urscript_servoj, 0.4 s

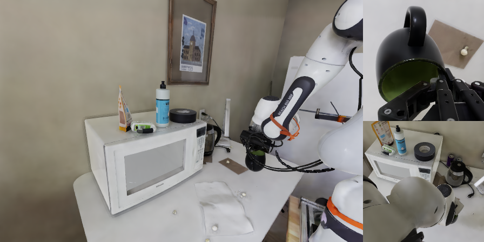R joints -65 0 18 -156 -34 176 73, 348 -320 149, 19 -26 -95, 98 8 17, 7. Camera 193 550 544, 57 -77 -28, -79 -61 4
servoj([-1.1382, 0.0012, 0.3126, -2.7279, -0.5975, 3.0670, 1.2660])
rq_move(236)

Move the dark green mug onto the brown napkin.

servoj([-1.1464, 0.0530, 0.2412, -2.6390, -0.6949, 3.0014, 1.4729])
rq_move(255)
